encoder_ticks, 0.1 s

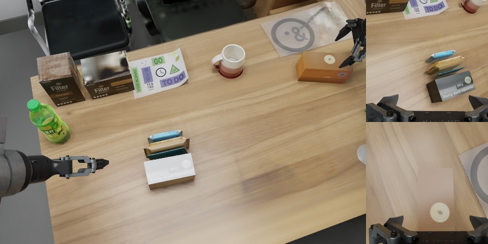R joints -132 -46 38 33 79 16 -72, 559 -580 116, 11 21 -97, 93 -37 3, 97. L joints 70 66 -19 -123 -141 22 30, 387 179 246, 23 -49 -84, -39 -84 38, 103. Camera 119 51 899, 41 -13 -90, -30 -96 0
549,1520,2483,2427,2945,2235,1234,97,2847,2796,1829,653,438,2296,2392,103

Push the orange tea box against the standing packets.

492,1510,2500,2392,2961,2250,1239,98,2847,2796,1829,653,438,2296,2392,103
